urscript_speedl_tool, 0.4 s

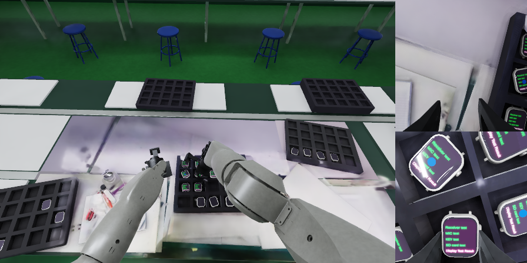R 19 929 461, -26 96 -4, 30 12 95, 37. L -169 839 417, -10 93 35, 96 0 28, 39. Base. Camera 948, 0 78 62, 100 -1 0

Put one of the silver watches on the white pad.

speedl(in_tool([-0.003, -0.003, -0.008, 0.01, -0.02, 0.01]), a=5) # right
rq_move(180) # right
speedl(in_tool([0.000, 0.000, 0.000, 0.00, 0.00, 0.00]), a=5) # left
rq_move(141) # left
set_base([0.000, 0.000, 0.000])
